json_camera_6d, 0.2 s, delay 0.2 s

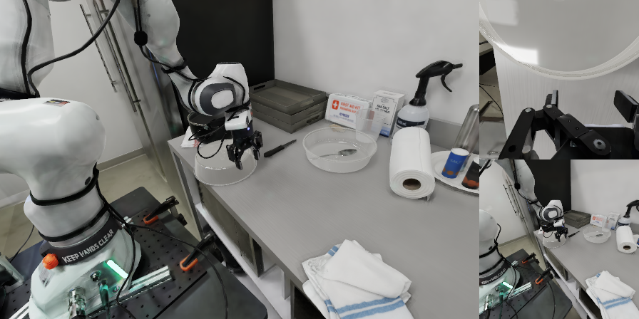R 33 15 841, 18 85 49, 78 -43 46, 72. Camera 540, -12 -83 -55
{"arm": {"position": [0.033, 0.015, 0.841], "rotation": [-0.599, -0.298, 0.743, 0.780, -0.428, 0.457], "gripper": 0.072}}

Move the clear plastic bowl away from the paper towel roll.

{"arm": {"position": [0.094, -0.031, 0.783], "rotation": [-0.710, -0.272, 0.650, 0.683, -0.491, 0.540], "gripper": 0.045}}
